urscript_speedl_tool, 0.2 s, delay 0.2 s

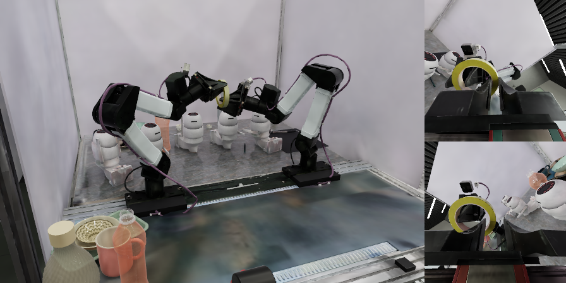R 41 319 1241, -96 -26 4, -19 80 57, 45. L 37 238 1183, 70 -31 64, 21 -77 -60, 16. Camera 584, 0 37 93, 100 0 0

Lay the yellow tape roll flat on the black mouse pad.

speedl(in_tool([0.001, 0.000, -0.001, 0.00, 0.00, 0.00]), a=5) # right
rq_move(160) # right
speedl(in_tool([-0.006, 0.005, -0.002, 0.00, 0.00, 0.00]), a=5) # left
rq_move(255) # left
